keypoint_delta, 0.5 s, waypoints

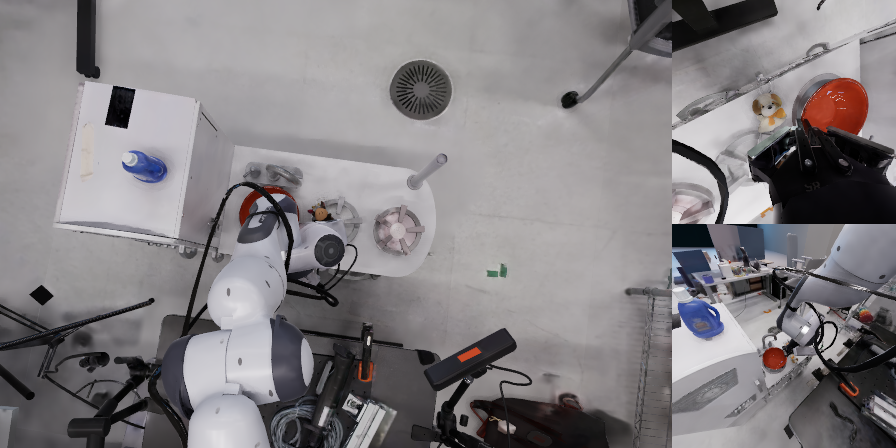R -113 1430 117, -29 94 19, -81 -35 48, 8. Camera 1474, 0 100 10, 100 0 0

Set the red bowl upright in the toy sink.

R495513504492497499505502491
